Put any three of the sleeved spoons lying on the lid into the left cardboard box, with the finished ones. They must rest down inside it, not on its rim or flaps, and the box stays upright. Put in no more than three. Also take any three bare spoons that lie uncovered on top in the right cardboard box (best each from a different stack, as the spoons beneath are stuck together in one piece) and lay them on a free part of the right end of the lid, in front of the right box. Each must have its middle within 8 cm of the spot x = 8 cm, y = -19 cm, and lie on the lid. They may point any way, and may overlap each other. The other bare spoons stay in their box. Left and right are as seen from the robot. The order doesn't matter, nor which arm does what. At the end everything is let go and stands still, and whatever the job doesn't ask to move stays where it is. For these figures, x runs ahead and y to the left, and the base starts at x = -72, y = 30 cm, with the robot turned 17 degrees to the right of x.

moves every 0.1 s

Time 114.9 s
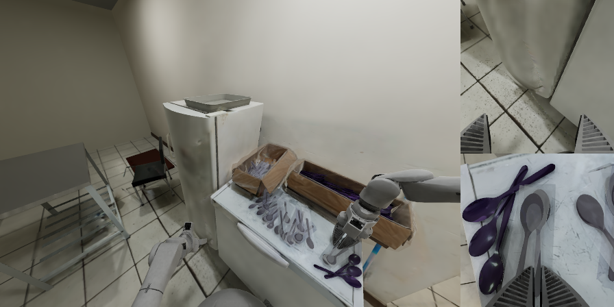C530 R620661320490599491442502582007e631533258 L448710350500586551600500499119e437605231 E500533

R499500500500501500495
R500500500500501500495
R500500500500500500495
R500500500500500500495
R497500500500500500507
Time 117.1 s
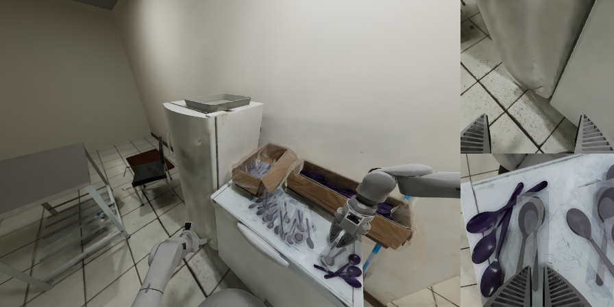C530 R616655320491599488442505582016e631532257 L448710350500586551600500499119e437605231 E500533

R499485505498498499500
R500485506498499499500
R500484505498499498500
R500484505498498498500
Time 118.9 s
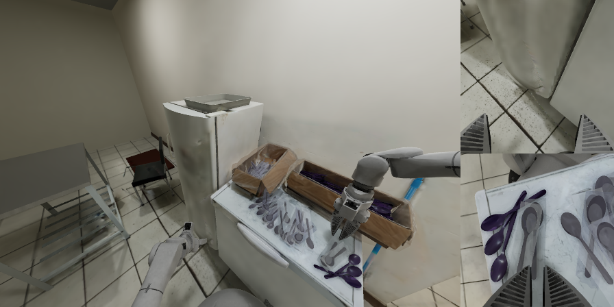C530 R616645322494598482441511580016e631525264 L448710350500586551600500499119e437605231 E500533

hold
hold
hold
hold
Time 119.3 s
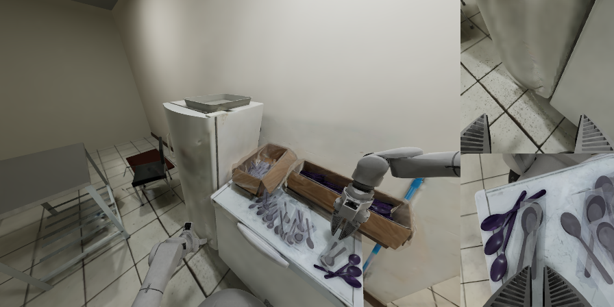C530 R615645323494598482441511580016e631525264 L448710350500586551600500499119e437605231 E500533

done
